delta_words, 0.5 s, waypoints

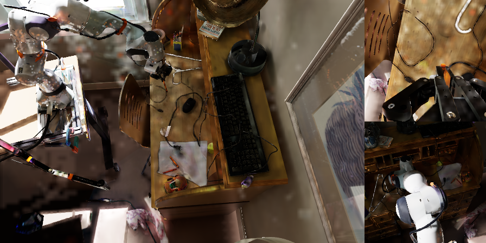R -121 1149 844, 5 100 4, 95 -6 32, 6. Camera 1320, -1 90 44, 100 1 0

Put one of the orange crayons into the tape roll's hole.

R left 35 up 27 away 224 tipaway 15 cw 14 tipleft 5 close 6
